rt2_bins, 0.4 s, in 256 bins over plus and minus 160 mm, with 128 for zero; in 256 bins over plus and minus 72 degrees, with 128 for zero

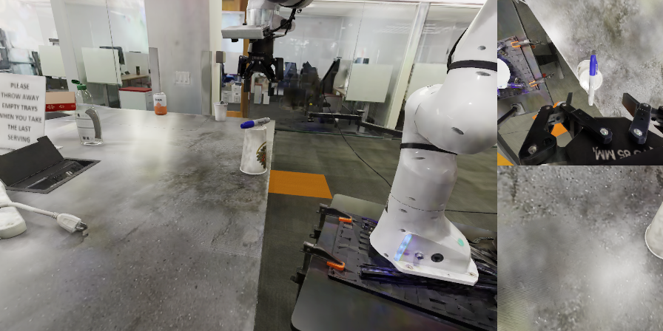R 451 -103 246, -1 0 -100, 96 -26 -1, 89. Camera 148 643 358, 36 -84 -39, -91 -42 5

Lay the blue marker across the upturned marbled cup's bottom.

1 128 128 128 128 128 128 0
